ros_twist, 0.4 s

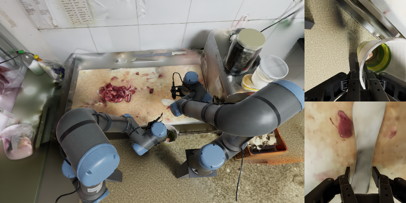R 392 -275 13, 0 0 -100, 100 -7 0, 47. L 161 -114 -42, 9 -10 -99, 64 -75 13, 8. Camera -125 -44 1058, 46 -2 -89, -5 -100 -1

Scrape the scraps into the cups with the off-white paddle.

right_twist: {linear: {x: -0.051, y: 0.012, z: 0.001}, angular: {x: 0.00, y: 0.00, z: 0.04}}
right_gripper: {position: 0.047}
left_twist: {linear: {x: 0.000, y: 0.000, z: 0.000}, angular: {x: 0.00, y: 0.00, z: 0.00}}
left_gripper: {position: 0.000}
